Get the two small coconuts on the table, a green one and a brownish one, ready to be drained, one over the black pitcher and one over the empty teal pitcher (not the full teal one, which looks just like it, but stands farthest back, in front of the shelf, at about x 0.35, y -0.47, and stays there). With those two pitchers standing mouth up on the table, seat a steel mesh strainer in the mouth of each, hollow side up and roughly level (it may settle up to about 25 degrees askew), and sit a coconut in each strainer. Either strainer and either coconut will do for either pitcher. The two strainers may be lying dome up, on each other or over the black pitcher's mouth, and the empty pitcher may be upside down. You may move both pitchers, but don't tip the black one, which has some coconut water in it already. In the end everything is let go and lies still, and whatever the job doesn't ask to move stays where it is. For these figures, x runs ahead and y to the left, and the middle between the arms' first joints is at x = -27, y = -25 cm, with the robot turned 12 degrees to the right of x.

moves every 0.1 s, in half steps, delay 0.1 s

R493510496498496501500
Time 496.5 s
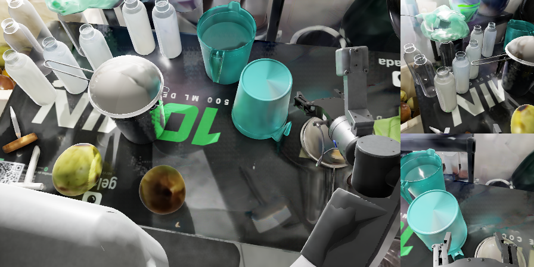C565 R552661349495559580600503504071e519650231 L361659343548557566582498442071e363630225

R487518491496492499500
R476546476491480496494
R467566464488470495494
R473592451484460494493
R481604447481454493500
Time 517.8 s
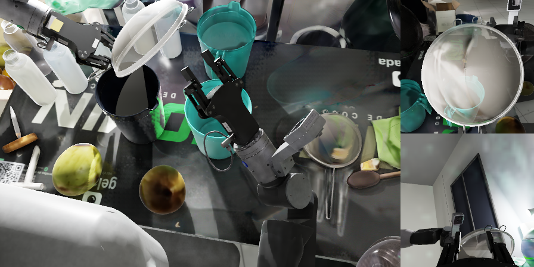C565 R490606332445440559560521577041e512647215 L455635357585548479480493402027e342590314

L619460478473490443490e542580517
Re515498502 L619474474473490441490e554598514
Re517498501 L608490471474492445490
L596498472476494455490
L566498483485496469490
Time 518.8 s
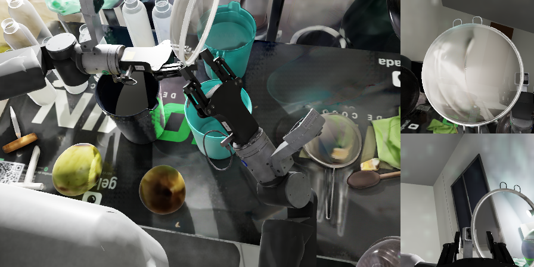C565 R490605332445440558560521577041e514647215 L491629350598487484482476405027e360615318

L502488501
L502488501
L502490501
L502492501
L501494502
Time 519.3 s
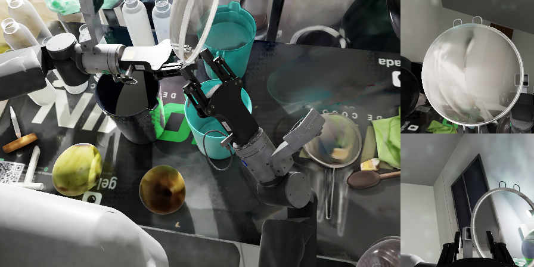C565 R490605332445440558560521577041e514647215 L491628350598486484481476405027e360616318

hold
hold
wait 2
R495494506
R491488511502498501500
R482478518
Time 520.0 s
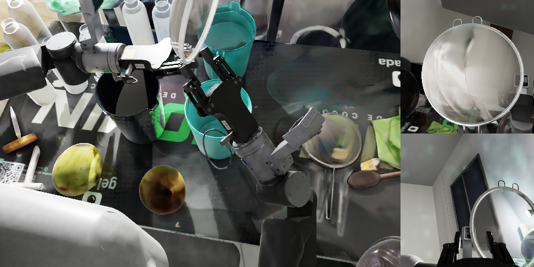C565 R490605333446440558560521577041e514647215 L491628350598486484481476405027e360616318

R480472525
R479472521
R480474516502498501500
R486482510
R492488507
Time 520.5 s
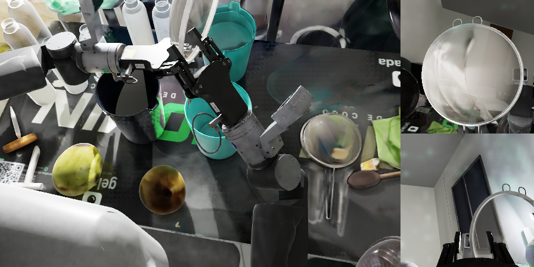C565 R485599338445439557559521578041e514649221 L491627350598486484481476405027e360616318

R494494502500500500460
R496496499500500500460
R497498497500498500473
R494498495502498499492 L499502504
R494498495502498499494 L500502506
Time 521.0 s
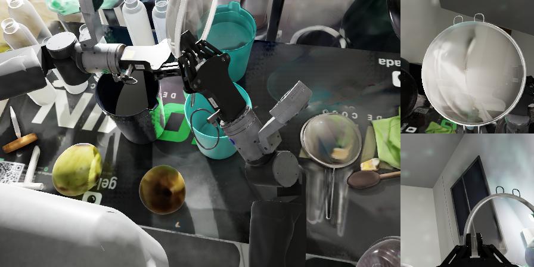C565 R485599339446439558559521578007e513649222 L491627349598486483480476405028e360616318

R494498495502498499494 L500502506
R494498495500498500494 L499502504
R494498495 L499502504
R494498495 L500502506
R494498495 L500504506
R494498495 L499504504
R494498495 L499504504
R494498493 L500504506
R494498493 L500504506
R494498495 L500504506
R494498495 L500504506
R494498495 L500504506
R494500495 L500504506500498500533
R494500495 L498504507500498500533
R494498495 L495504506500498500528
R497498497502498499496 L492506500500500500509
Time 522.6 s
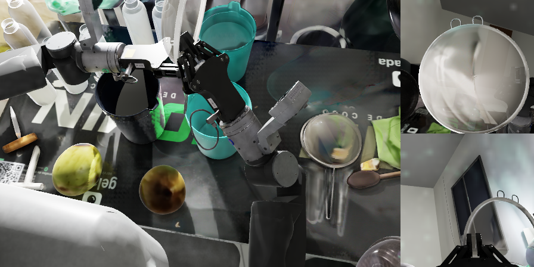C565 R485599339446439558559521578006e513649222 L491627350598485484481477405054e360615318

R499498498502500499496 L470510505499498502500
L452514508
R508500491498500492496 L434522509500496506500
R513502482496500485496 L424526510500492508500
R529508464489500468496 L434524509498490509500
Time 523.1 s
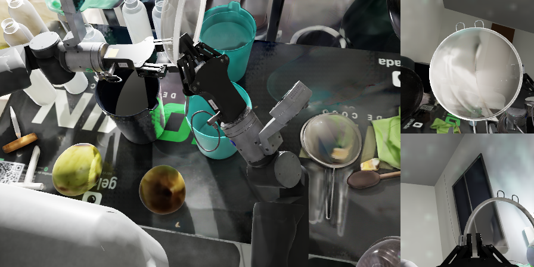C565 R485599338443441558559520578006e516648220 L481629352598488487484477404059e354613315

R539514449485498454496 L451522504498490509500e461492467
R548538451483496442496 L477514498499496504500e481502478
R547562461480494439496 L491510496
R548596486480494437496 L498506494
R546616499481494435496 L501508496
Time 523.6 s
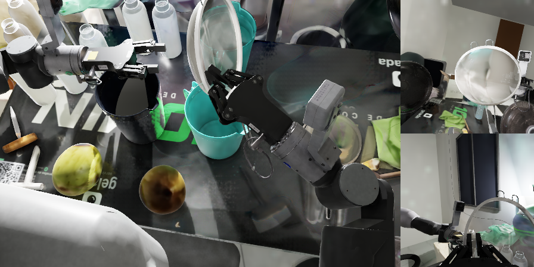C565 R495609328423479561561504579006e535637210 L473631354599491492490476403059e347611310

R547630511479494435496 L501508496
R546630514480492437496 L499506496
R532616516482490439496 L499504498
R517600514482490439496
R484562511484490438496
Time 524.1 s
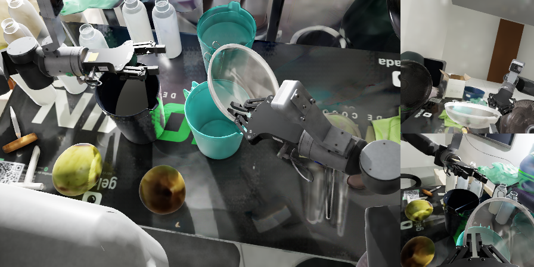C565 R504641330424535554553485584006e553624215 L473632353599491492490476404059e347611310

R456532507486488437496
R440514503490486443496
R441510505491486448496
R456512507496490466496
R469514509503494480496
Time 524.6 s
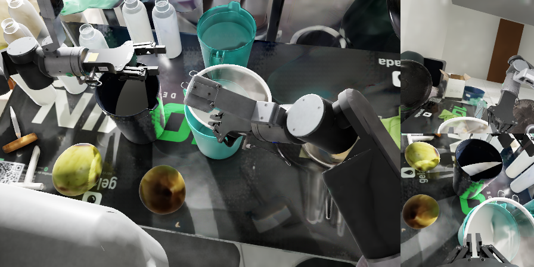C565 R494652331447575540535476591005e564616232 L473632353599491492490476404059e347611310

R487520506502498491496
R495516504
R504508505
R505504503
R503502503
